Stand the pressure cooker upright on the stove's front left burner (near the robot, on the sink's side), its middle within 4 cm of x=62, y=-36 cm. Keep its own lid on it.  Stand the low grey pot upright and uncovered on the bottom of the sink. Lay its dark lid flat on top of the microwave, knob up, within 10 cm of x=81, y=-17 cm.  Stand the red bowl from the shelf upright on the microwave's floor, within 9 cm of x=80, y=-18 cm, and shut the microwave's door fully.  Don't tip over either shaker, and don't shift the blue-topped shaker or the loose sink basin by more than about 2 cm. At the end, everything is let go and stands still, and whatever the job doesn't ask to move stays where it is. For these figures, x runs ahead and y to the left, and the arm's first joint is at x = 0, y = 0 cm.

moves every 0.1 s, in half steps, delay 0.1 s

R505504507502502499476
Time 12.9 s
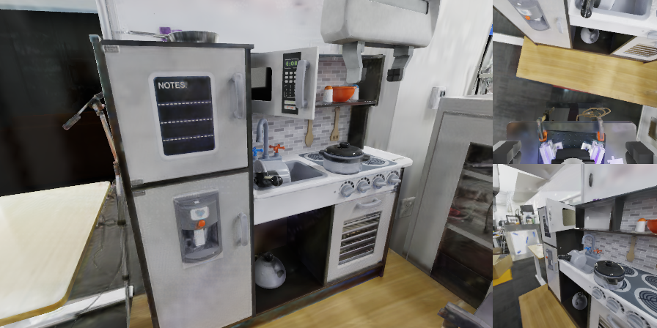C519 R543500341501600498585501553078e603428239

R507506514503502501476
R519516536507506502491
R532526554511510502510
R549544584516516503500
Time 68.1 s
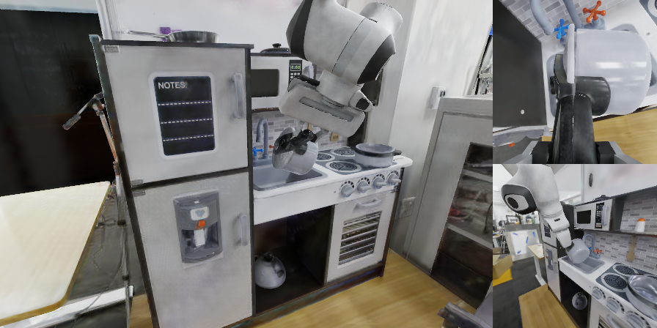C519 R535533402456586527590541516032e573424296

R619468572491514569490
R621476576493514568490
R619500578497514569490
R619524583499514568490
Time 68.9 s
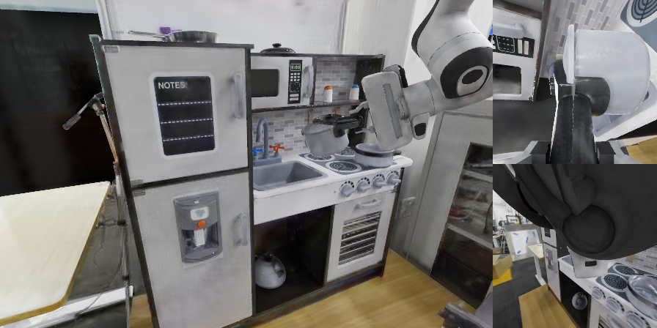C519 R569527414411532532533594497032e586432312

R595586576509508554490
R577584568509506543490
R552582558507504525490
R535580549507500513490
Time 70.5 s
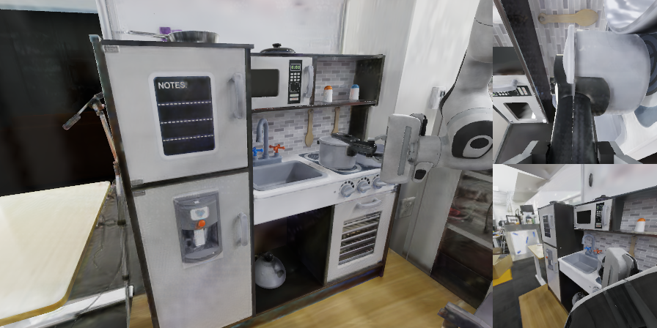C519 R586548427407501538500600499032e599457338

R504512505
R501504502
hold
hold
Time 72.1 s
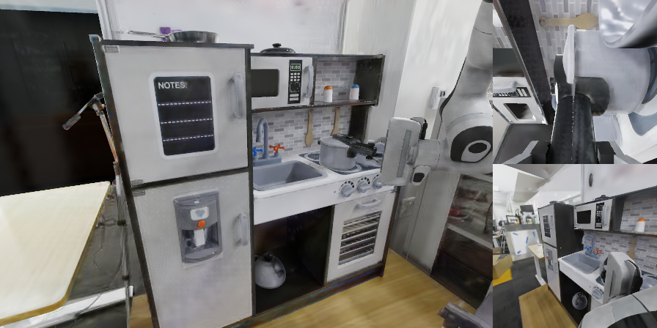C519 R587550428407499538500600501032e600460339

R501502496
R501502496
R501502496
R501502496498500501520
R501502497498500501520
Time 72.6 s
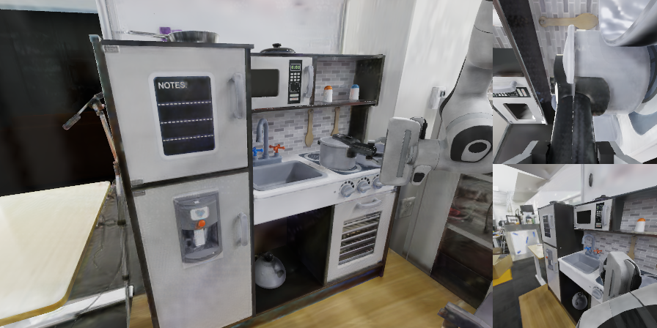C519 R587550428408500538500600501032e600459339

R501502497498500501519
hold
R502492506
R502492506
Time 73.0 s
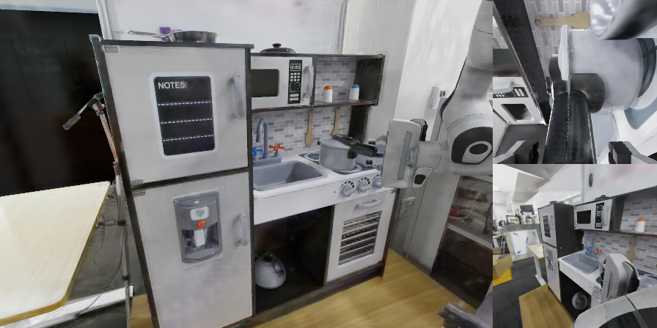C519 R587551427408500538500600499052e600459339

R502492506
R502492506
R502494506
R508496506502502499509
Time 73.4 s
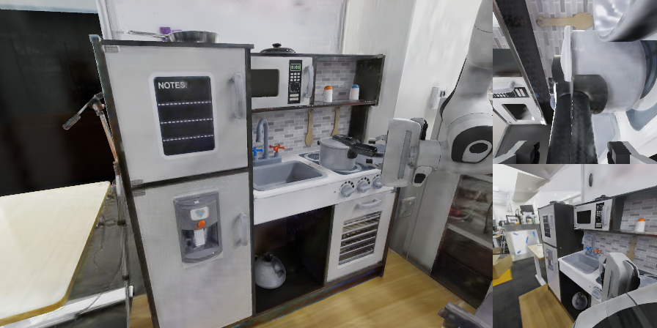C519 R587551427408500538500600500051e600459339

R513500508502508499509
R533500514500522500507
R550502522500534500500
R559498523495542498500
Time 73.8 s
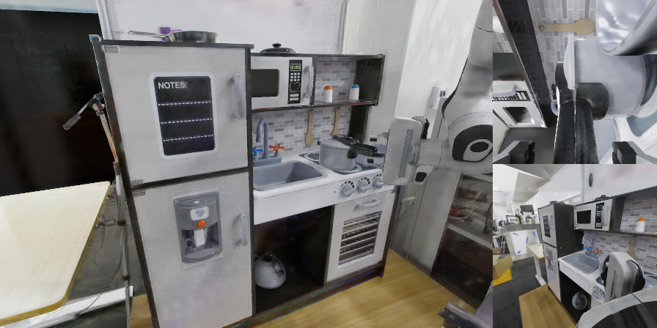C519 R591550430410501544501600500058e600458338

R559492517492546494500
R546478511478542487500
R532466508467538480500
R524448506453538470500
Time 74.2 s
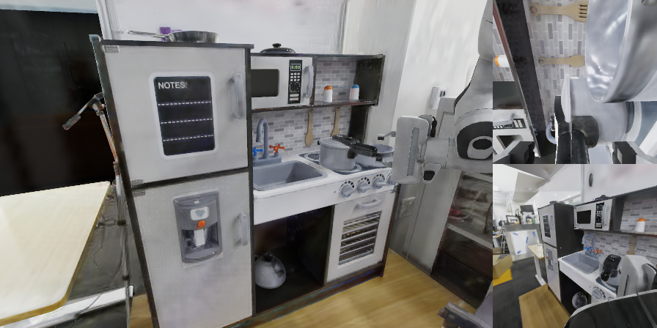C519 R599550434420508559506600494058e599455336

R518436508442540463500
R517432507433542454500
R518432502424542449500
R524450502420536444475
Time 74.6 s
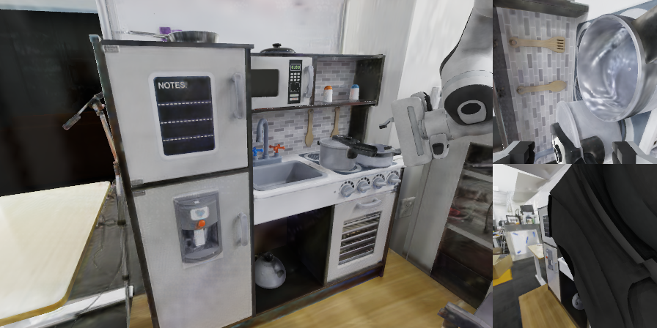C519 R604542438438543566521590462058e591443327

R529470503424530447475
R525492504445520460487
R532516512445514458508
R541532513434510451500
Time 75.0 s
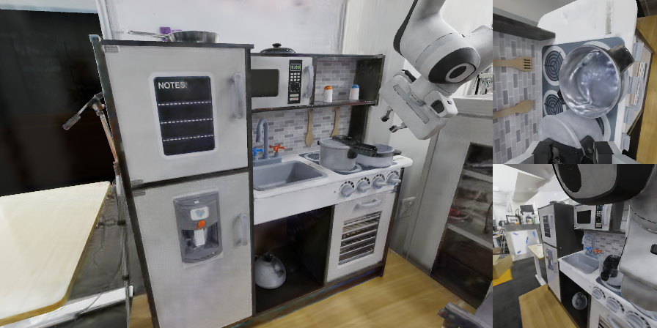C519 R606534438462578550534562429031e582437321

R545536518429508449500
R538536529431508450500
R530536532441504455500
R530536530450504461500
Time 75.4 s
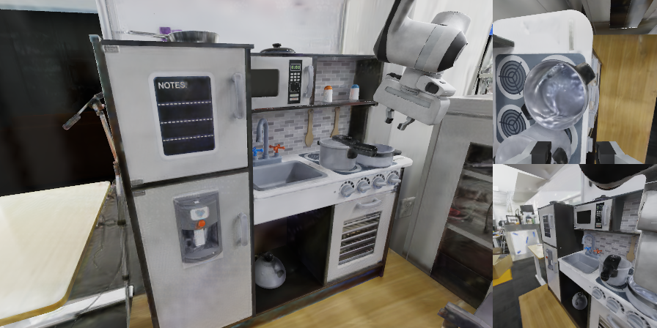C519 R611534438483596521540526412033e577441325

R524534525463502469500
R522530520473502478500
R516524515482500485500
R512518509488500490500
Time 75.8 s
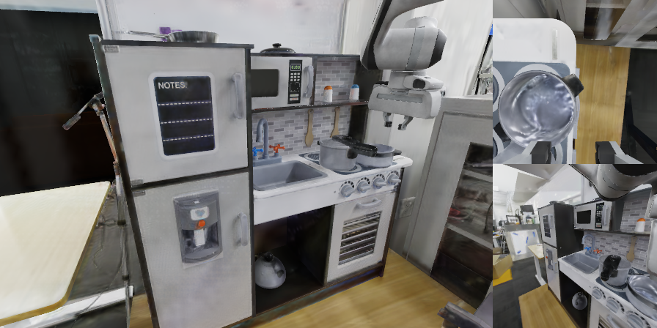C519 R613537440496600504541505409033e573448332

R509514507493500492500
R508514504494500496500
R505514502494500496500
R505514502
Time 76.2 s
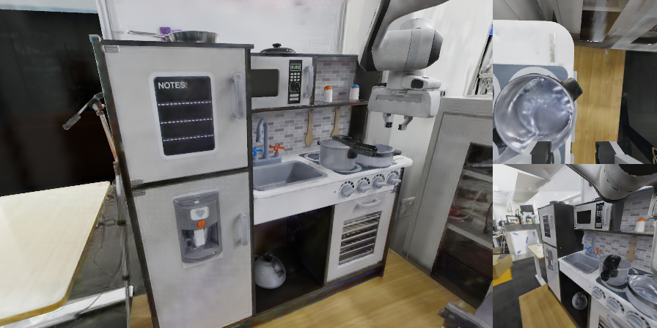C519 R614537441498600501541502409033e573450333

R504512505
R503508503
R503504503
hold
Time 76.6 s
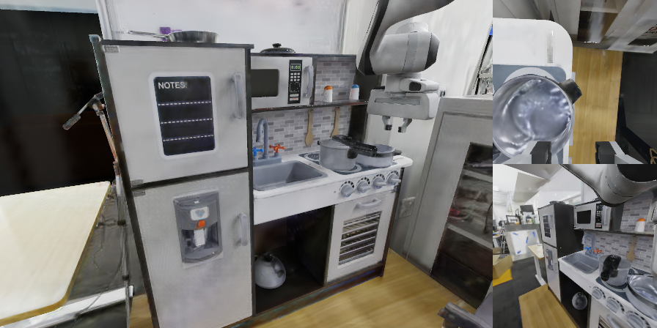C519 R614539441501600499541499409033e573452335

R502496499
R499496498
R497496497
R497498497
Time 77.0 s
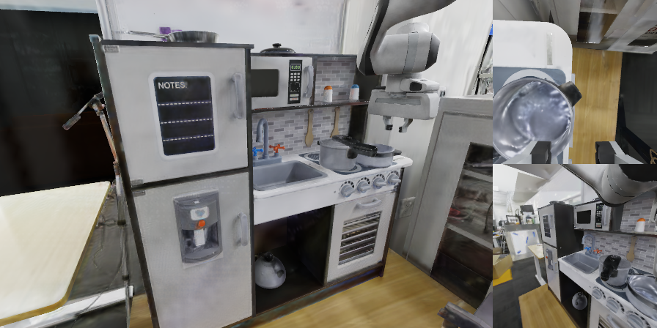C519 R615539442500600499541499409033e573452335

R495498498
R495498498
R495498498
R497498497
R495498498
R497498497
R497498497
R497498497
R499498496
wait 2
R501500496
hold
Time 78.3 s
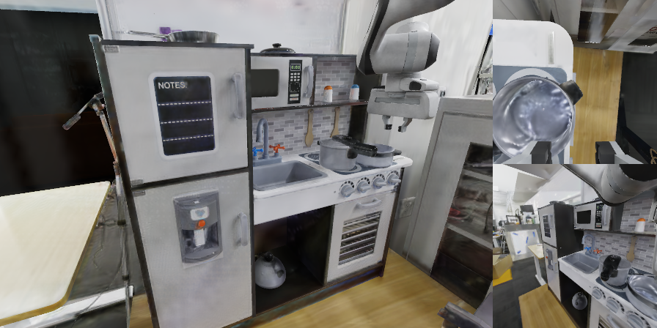C519 R614539442500600499541499409033e573452335

hold
hold
hold
hold
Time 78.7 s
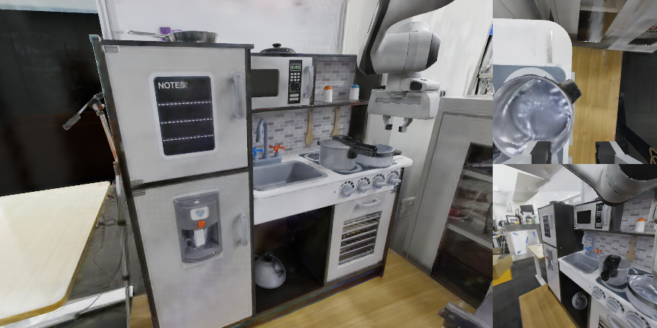C519 R614539441500600499541499409033e573452335

hold
R501510502502498499495
R501518502502496499495
R503544503502494499500
R506566506502492499500
R512582509502490499500
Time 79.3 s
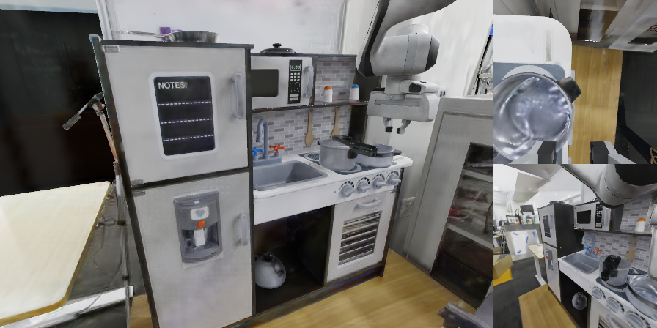C519 R614541440499600499541499409025e573452335

R515592512502488499500
R515592514501490497500
R514588516502492499500
R511572517
